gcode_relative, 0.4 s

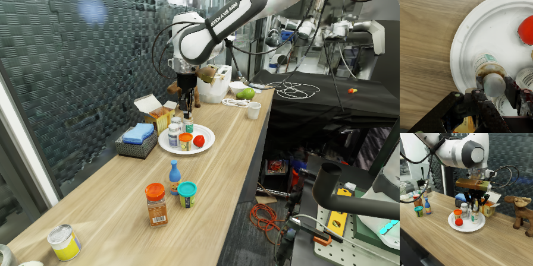R 668 -45 97, 0 0 -100, -31 95 0, 27. Camera 246 588 470, 43 -74 -52, -86 -50 0

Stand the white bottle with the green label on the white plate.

G91 G1 X-0.3 Y0.2 Z0.3 A0.0 B0.0 C0.0 S49.1
